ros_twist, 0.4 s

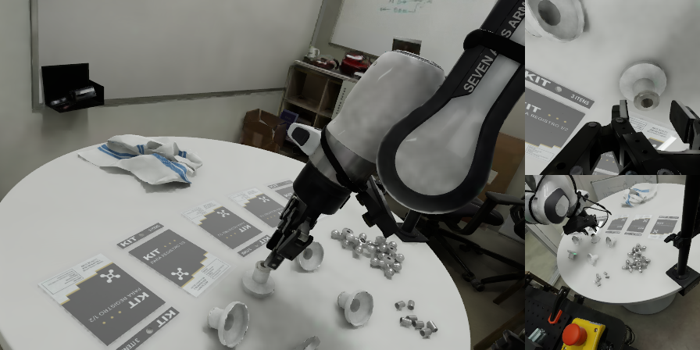R 556 23 68, 23 13 -96, -50 87 0, 45. Camera 380 460 403, 43 -81 -41, -80 -55 25

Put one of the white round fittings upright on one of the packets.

twist: {linear: {x: 0.001, y: 0.004, z: -0.030}, angular: {x: 0.00, y: 0.00, z: 0.00}}
gripper: {position: 0.046}
